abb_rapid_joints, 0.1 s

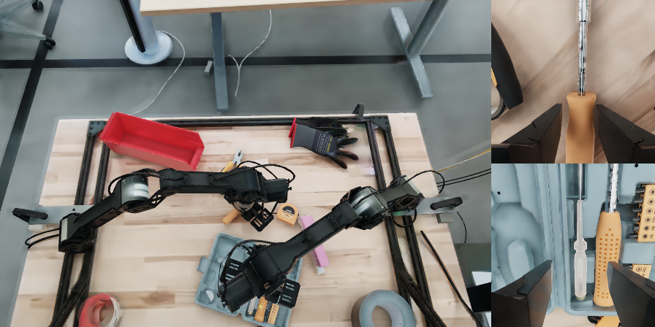R joints 24 140 128 -74 0 140, -197 -5 65, -3 7 -100, -45 -89 -5, 37. L joints 3 139 115 -67 -11 -36, 49 1 19, 19 3 -98, -77 -61 -17, 27. Camera -323 53 1052, 44 -7 -89, -14 -99 1
T_ROB_R: MoveAbsJ [24.1,140.3,128.5,-74.2,0.3,140.5], vmax, fine, tool0;
T_ROB_R: g_MoveTo 37.1;
T_ROB_L: MoveAbsJ [2.6,138.9,114.6,-66.9,-11.5,-36.0], vmax, fine, tool0;
T_ROB_L: g_MoveTo 27.4;

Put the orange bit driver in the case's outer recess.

T_ROB_R: g_MoveTo 37.4;
T_ROB_L: MoveAbsJ [2.6,138.6,114.1,-66.3,-11.5,-35.8], vmax, fine, tool0;
T_ROB_L: g_MoveTo 32.9;
